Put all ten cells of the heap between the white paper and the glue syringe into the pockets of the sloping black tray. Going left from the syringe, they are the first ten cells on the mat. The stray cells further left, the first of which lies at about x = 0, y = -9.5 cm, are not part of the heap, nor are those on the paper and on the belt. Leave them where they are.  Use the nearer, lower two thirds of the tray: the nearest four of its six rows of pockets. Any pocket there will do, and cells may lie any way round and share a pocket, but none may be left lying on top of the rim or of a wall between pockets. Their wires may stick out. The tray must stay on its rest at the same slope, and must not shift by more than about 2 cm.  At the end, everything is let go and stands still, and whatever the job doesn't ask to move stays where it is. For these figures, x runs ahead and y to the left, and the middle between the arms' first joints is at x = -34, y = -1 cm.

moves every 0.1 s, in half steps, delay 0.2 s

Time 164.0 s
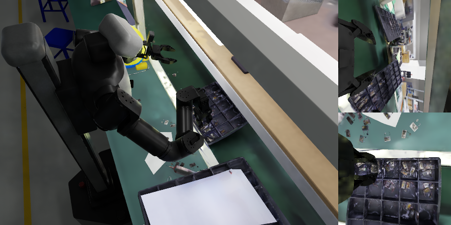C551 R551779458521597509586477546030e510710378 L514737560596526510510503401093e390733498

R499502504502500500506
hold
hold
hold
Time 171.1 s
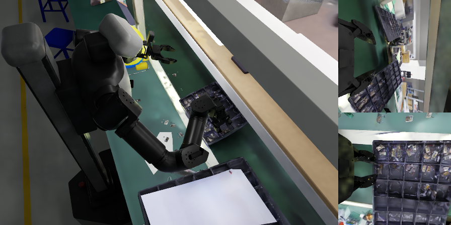C551 R572770443533593517578463551038e509704359 L514737560596526510510503401093e390733498

R401534445483450513490
R403532444481446513500
R407530443480444511500
R404532446480442511500
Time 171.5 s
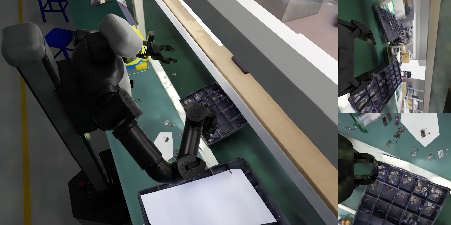C551 R552775433519597516556476580026e506699346 L514737560596526510510503401093e390733498

R419534450480446511500
R434536459480448511500
R462536471484454508500e505508511
R479536481485460508500e508516523
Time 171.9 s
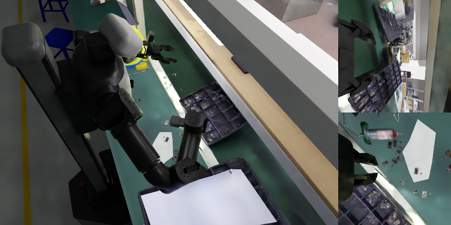C551 R534782424506600507519492598026e505694341 L514737560596526510510503401093e390733498

R490528492491476506500
R499522496495486503500
R501512498496492501500
R500504502
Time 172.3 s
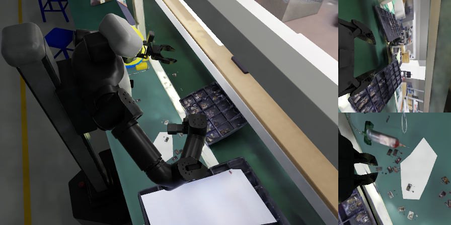C551 R531788421501600501499499600026e506696344 L514737560596526510510503401093e390733498

hold
hold
hold
hold
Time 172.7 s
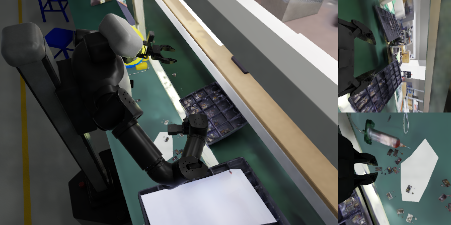C551 R531789421500600500497500600026e507697345 L514737560596526510510503401093e390733498

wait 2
R500512498
R501522496
R497522497
R496518499
R496514501
R498512500
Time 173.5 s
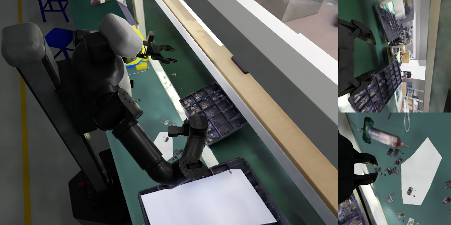C551 R531792421501600499497501600026e507697346 L514737560596526510510503401093e390733498

R498506500500498500483
R498502500500498500483
R496504501502500500487
R496504501502500501493
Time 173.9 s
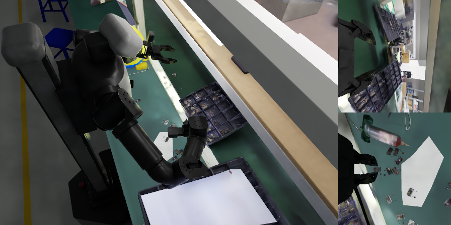C551 R531794421501600499496501600016e507698346 L514737560596526510510503401093e390733498

R495504497500500502493
R497504497500502502493
R495494497
R495484497
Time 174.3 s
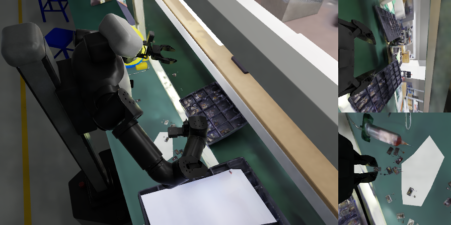C551 R531794421501600500496500600016e507698346 L514737560596526510510503401093e390733498

R500464498
R504448499
R507464502
R506488500
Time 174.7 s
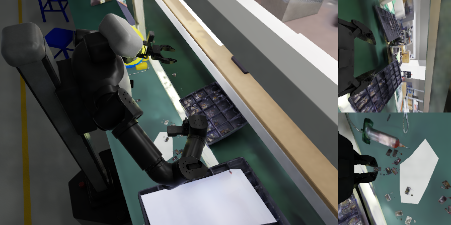C551 R530789421500600500496500600016e507697345 L514737560596526510510503401093e390733498

hold
hold
R510482508501506498490
R519466516504512493490
R542458545510518489490
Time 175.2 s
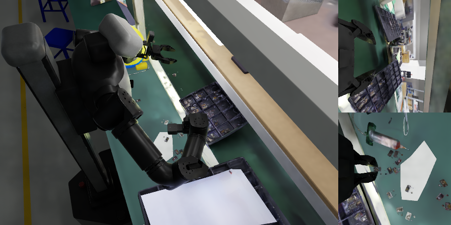C551 R531786421500600500497500600016e507695344 L514737560596526510510503401093e390733498

R562460565512522489490
R577462584515526486490
R584466588514528484490
R585466590514530484490
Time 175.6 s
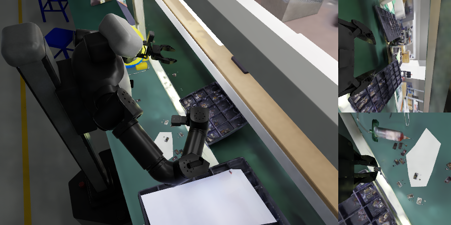C551 R540779431508600506511493599016e509696348 L514737560596526510510503401093e390733498

R585466590516530483490
R582466586516528483490
R579468585514528484490e507528577
R566482572513526486490e501528570
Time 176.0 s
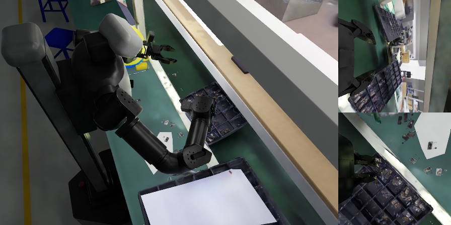C551 R558772449522597513531481593016e512701360 L514737560596526510510503401093e390733498

R552500557514524490490
R533518533509518494490
R520522520505512495490
R509522510501506498490
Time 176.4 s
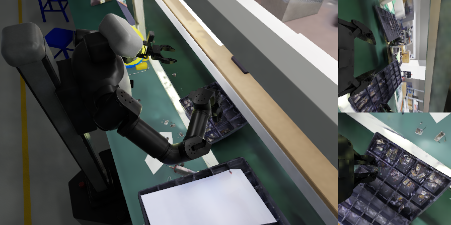C551 R571770462534593516544469584016e513706373 L514737560596526510510503401093e390733498

R501522506
R502512501500500500514
R500506500500500500509
R498504500500500500507
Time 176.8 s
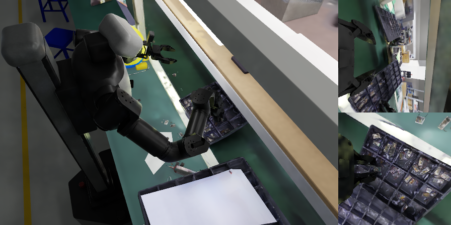C551 R574774464536592516547467582018e512707376 L514737560596526510510503401093e390733498

R498504500
hold
hold
hold
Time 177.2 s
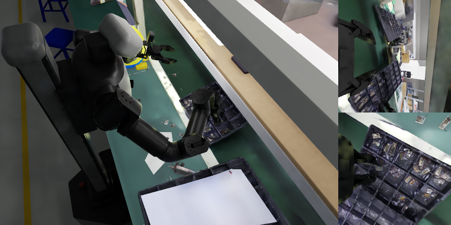C551 R574774464536592516547467582024e512707376 L514737560596526510510503401093e390733498

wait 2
R490484494
R478466487
R449474461499490502500
R425488441495480505500
R408512424488472509516
R405522425486466510516
